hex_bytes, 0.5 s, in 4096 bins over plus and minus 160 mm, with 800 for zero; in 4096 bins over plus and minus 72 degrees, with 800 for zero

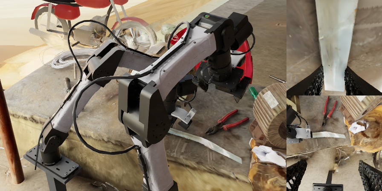R 218 456 744, 24 89 38, 82 2 -57, 94. L 88 744 948, 0 100 0, -48 0 -88, 35. Camera 757, 0 53 85, 100 0 0

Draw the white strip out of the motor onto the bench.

8008008008008008000017FF7FC7FF800800800AA4
